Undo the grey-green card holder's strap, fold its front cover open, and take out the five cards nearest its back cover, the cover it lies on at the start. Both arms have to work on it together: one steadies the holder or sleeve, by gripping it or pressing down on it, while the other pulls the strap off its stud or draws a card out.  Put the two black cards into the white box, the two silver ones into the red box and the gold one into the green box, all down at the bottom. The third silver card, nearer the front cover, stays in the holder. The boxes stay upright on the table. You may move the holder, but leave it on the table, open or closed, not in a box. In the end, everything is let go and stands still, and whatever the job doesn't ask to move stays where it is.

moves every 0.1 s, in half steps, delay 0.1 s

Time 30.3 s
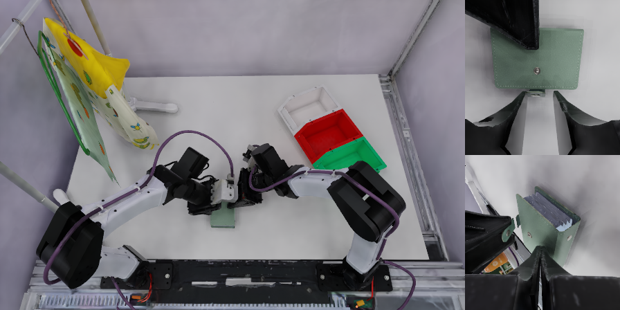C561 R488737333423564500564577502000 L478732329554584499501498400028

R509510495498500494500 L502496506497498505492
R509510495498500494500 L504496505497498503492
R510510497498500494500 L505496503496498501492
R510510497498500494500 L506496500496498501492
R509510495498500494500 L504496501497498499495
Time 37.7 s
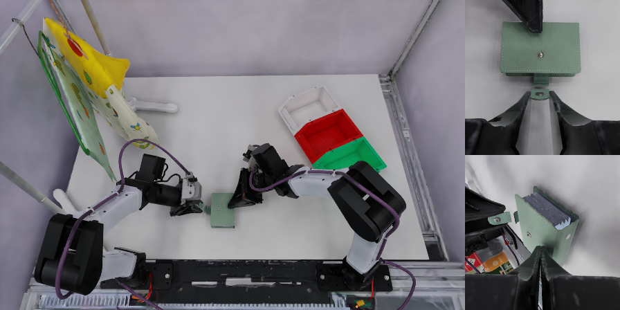C561 R488737333423564500564577501000 L470732330585552499500498400020

R507510496498500494500 L476548497500498506490
R508510498498500494500 L476552497501498508490
R508510498498500494500 L476552497499498511490
R508510498498500494500 L478552497499498515521
R507510496498500494500 L479552499500498519521
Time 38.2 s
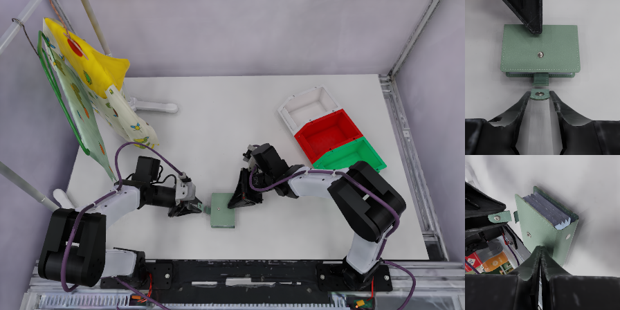C561 R488737333423564500564577501000 L469733330589546499500498400021

R508510498498500494500 L485538499501498516518
R508510498498500494500 L504498511511502501500
R507510496498500494500 L504498511511502501500
R507510496498500494500 L506498511508504499500
R508510498498500494500 L505498509508504499500
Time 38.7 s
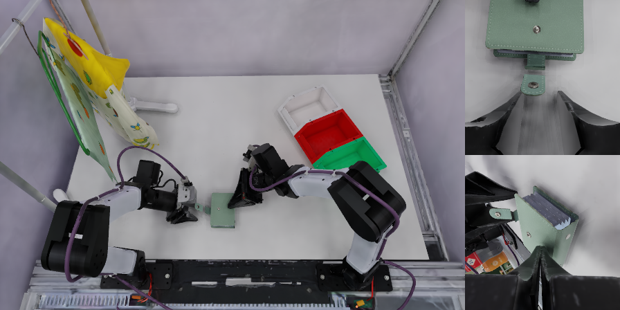C561 R488737333423564500564577501000 L466740328585553499503494400039

R508510498498500494500 L505498509508504499500
R507510496498500494500 L505498509508504499500
R508510498498500494500 L505498509508502499500
R508510498498500494500 L507498508508502499500
R507510496498500494500 L505498509508502499500
R508510498498500494500 L505498509508502499500
R508510498498500494500 L506498511508504499500
R507510496498500494500 L506498511508504499500
R507510496498500494500 L505498509508502499500
R507510496498500494500 L505498509508502499500
R507510496498500494500 L505498509508502499500
R508510498498500494500 L505498509508502499500
R507510496498500494500 L505498509508502499500
R508510498 L506498511508502499500
R508510498498500494500 L506498511508502499500
R507510496498500494500 L487474513503500503500
R508510498498500494500 L467452515498496507500
R508510498498500494500 L464446518498494507500
R508510498498500494500 L481428519487490506461
R508510498498500494500 L509412516482490504461
R508510498498500494500 L524408524477482499473
R507510496498500494500 L533412525472476497500
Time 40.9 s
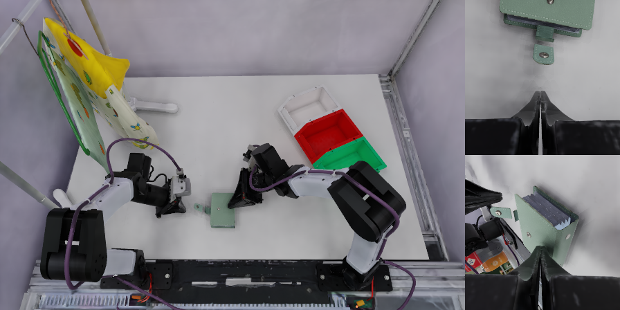C561 R488737333423564500564577501000 L457736330575566501514485402000

R507496496498500494500 L540428519466470492500
R508480498498500494500 L542436520463468489500
R508466498498500494500 L544442526464466486500
R507452496 L547446529463466484500
R503422497 L547450529469468483500
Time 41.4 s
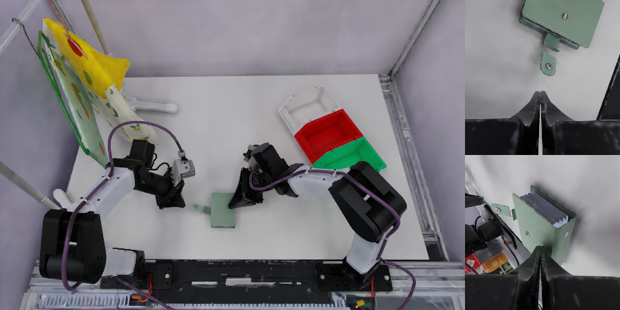C561 R490737333425567500567575500000 L458730332569572500535466413000

R496394499 L549452528473472481500
R486366502504498511500 L549454528479476480500
R470362512509496522500 L547454529489484478500
R460370519514494531500 L548456531487482479500
R459394515514494531500 L551456536484478478500
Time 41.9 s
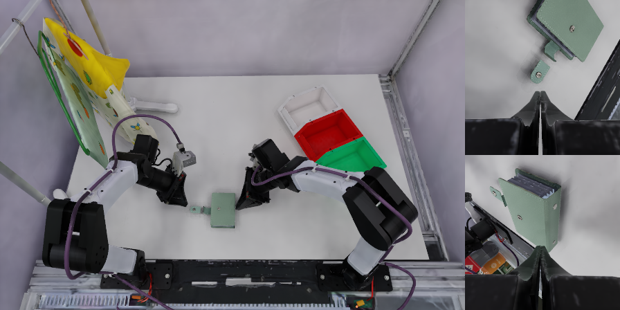C561 R495732331435576497576565494000 L459730333567574498552451430000

R490410514513494527500 L553458540483476478500
R518406517514494525500 L553460540484476478500
R542402520516492524500 L553458540487478479500
R528406521515492527500 L550456538497486478500
R533414510512490525500 L551458540497486478500
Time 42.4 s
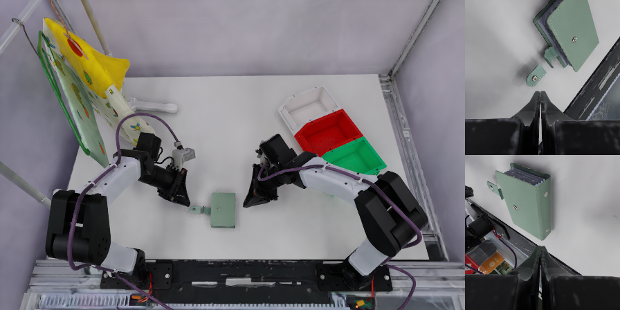C561 R503729332438579498579562494000 L461730334566575496564441450000

R536422501510488524500 L551460540497486478500
R551422501510488524500 L551464540493482477500
R530420507513490527500 L549462541499488477500
R530420507515488527500 L549462541499488477500
R535426505514488525500 L551464540499486477500
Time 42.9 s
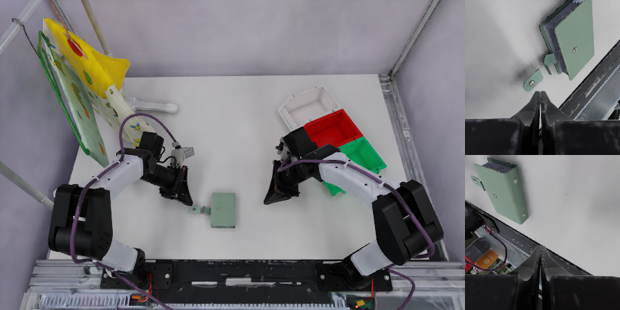C561 R517727332442581497581558493000 L462732335566575496570437466000

R548426506514488523500 L551466540495484478500
R530426514516492524500 L550464538501488477500
R521426512517490526500 L548466537501490477500
R511428515519490525500 L547466535501490477500
R513426521521492527500 L546468533501492477500
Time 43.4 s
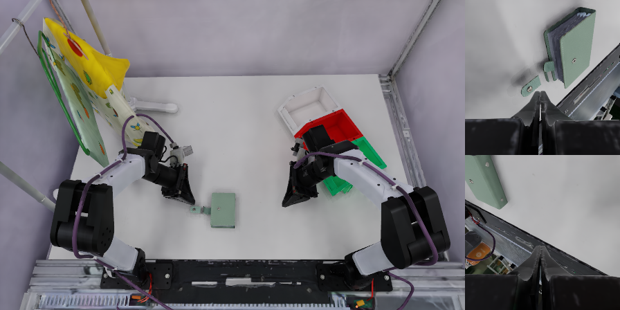C561 R530726329446584492584554493000 L463733336566575497574435481000

R510426530523494526500 L548468531501494479500
R500424534526494527500 L545466530503496478500
R493428536526494527500 L545466528505498477500
R486430536526496527500 L543466528507498477500
R483434537526498527500 L543466528509500476500
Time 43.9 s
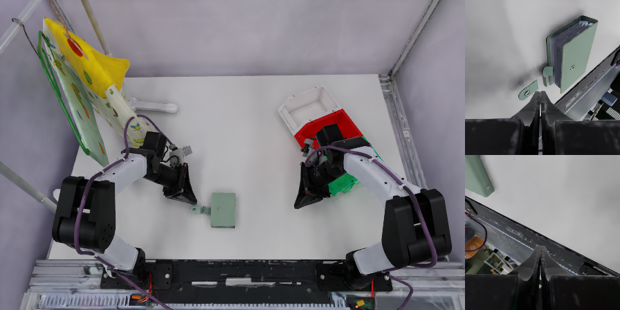C561 R538724328448584489585552495000 L464734337565576496575435491000

R475434540526500527500 L545470528503496478500
R469436541526500529500 L546476525497492478500
R465436543528500529500 L547480523493486477500
R464438545528502529500 L545478523495490478500
R464438545528502529500 L543474522501494479500
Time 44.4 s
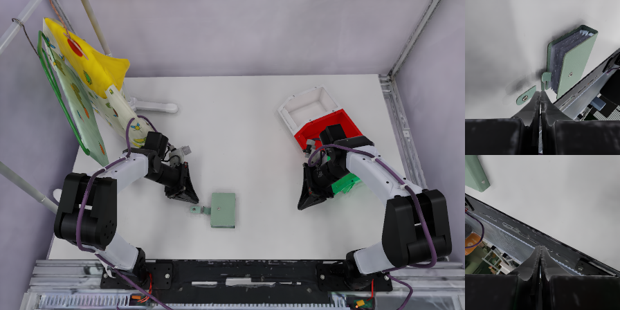C561 R540724327448585487585552496000 L466735338565576497576435501000

R464436545528502529500 L542472518505500477500
R465442543526502527500 L539470517508504479500
R470456531518502524500 L538470515510506478500
R476476516508502518500 L538470513510508478500
R485490505500502513500 L535470512510508478500
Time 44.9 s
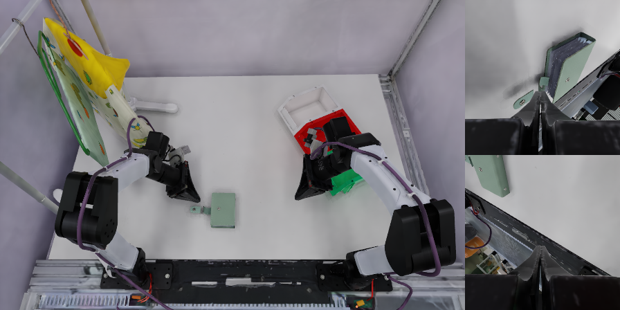C561 R537717332441581498581559503000 L467735339565576498576435506000

R490496501496502508500 L528470510506506479500
R495500497 L521474508505504482500
R499504496 L516478505501502485500
R501506496 L512482505503502489500
R503506497 L508486504502502493500
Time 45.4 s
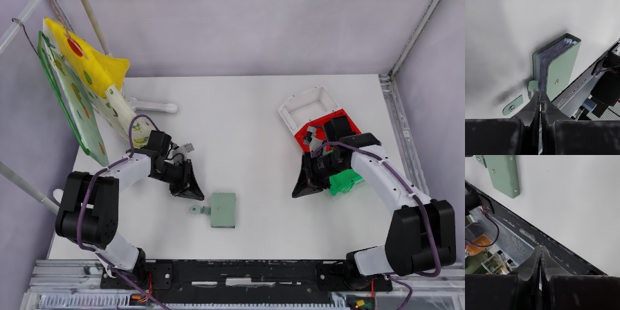C561 R535715333437578499578563502000 L470733340571571499571429502000

R503506497 L504490505
R503506497 L501494504
R503506497
R503506497
R503506497 L497502497
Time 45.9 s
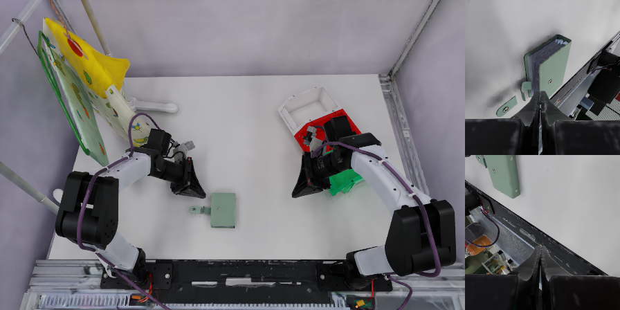C561 R535715333437578499578563502000 L471731341573568499568427501000

R501506497 L497502497
R501506497 L497502497
R501504497 L497502497
R501504497 L497502497
R501502497 L497502497
R501502497 L497502499
R501502497
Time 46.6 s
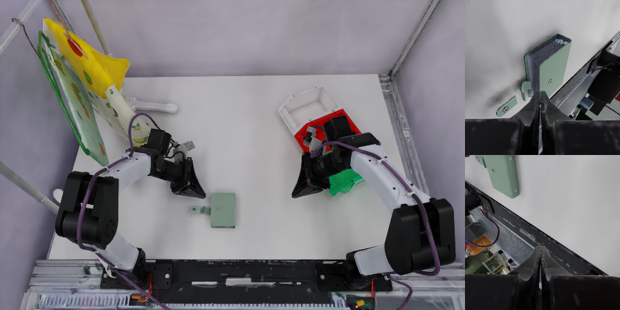C561 R535716333437578498578563502000 L471731341573569499569427501000

R501502497
hold
hold
L501516497500500500500
L503530497501500497500
